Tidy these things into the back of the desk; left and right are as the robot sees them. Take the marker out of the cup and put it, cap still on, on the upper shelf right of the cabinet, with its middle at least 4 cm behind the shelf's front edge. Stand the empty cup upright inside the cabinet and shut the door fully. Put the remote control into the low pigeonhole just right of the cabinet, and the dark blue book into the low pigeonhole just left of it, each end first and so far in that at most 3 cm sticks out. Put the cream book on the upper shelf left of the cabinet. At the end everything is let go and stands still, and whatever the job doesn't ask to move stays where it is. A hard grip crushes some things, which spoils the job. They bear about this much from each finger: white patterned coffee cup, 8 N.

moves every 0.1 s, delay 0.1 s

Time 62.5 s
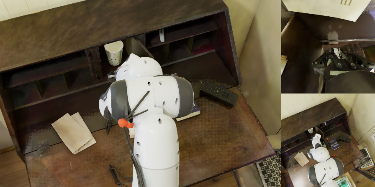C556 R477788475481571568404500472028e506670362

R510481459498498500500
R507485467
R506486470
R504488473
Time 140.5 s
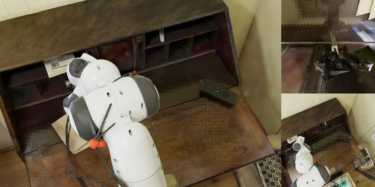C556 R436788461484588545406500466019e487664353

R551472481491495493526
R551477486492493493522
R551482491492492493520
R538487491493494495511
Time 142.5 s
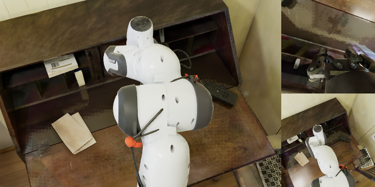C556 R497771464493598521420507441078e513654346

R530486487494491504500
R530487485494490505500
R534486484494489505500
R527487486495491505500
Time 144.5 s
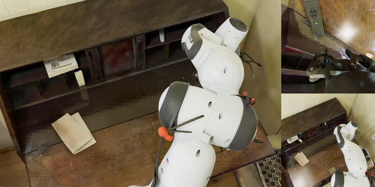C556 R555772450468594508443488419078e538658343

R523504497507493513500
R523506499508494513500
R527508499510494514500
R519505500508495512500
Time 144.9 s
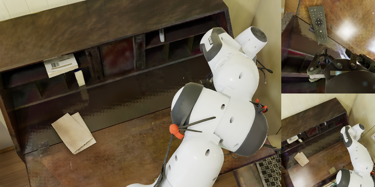C556 R566776447461591511447488416078e545662343

R522506500510495512500
R523506501511495512500
R527508501513495512500
R520504502511496511500
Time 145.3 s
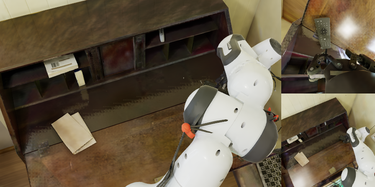C556 R576781445455588516449490414078e552667342

R523506503513496510500
R524506504514496510500
R526507504516497510500
R521504504514497509500
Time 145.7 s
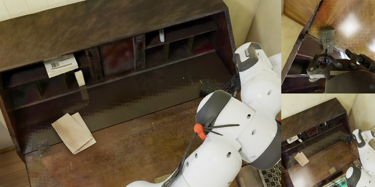C556 R586786444451584523451495413078e559672341

R519503505513498509500
R516500507513498508500
R513498508512497507500
R510496507512497507500
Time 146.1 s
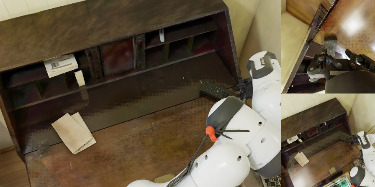C556 R594792442448580530451501413078e565678339

R507494507511498507500
R505493507510498506500
R503491507509498506500
R502490507509498506500
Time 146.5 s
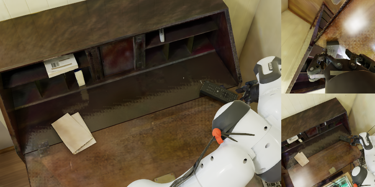C556 R597794442446577534451504413078e568682339

R502490507509498506500
R503490506509498506500
R501489505508498505500
R499488506507498505500
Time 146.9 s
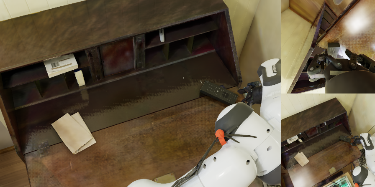C556 R600795442446576535451506413078e569684338

R496487506507498505500
R494486507506498505500
R494485506506498505500
R494485506506498504500
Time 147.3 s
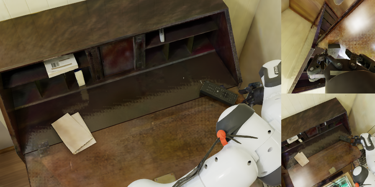C556 R599795442445575536452506413078e570684338

R496488504505498503500
R498492502503499502500
R499496500
hold
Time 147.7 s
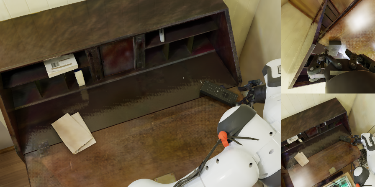C556 R599791444442572539453509412078e571684337

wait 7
R496509503
R492517507
R490522509
R491524510500499499500
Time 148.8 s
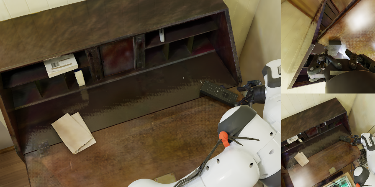C556 R596794444441571538453508412078e571686338

R496523510
R500520508
R505514507501501497500
R507509505501501497500
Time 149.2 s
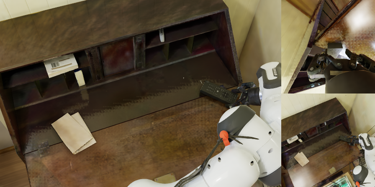C556 R593799445439570537454507412078e571689340

R507505505501501497460
R506503504501501497460
R506502504501501497460
R505503504500500497460
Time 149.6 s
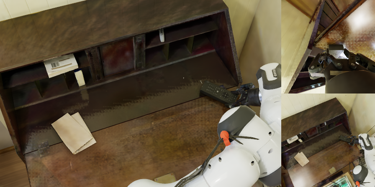C556 R594800446440571538453508412058e572689340

R503502503500500498460
R503503503500500498460
R502503502500500498460
R502503501
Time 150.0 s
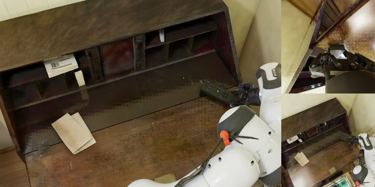C556 R595800447441571538453509412058e571689340

R501503500
R501503499
R501503499
R501492499
R501480499
R501469499
R499459497
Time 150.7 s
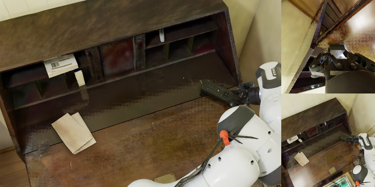C556 R596799448442572539453510412058e571689340

R497462495
R495470493498500502490
R492479490497500503490
R490485489497500504490
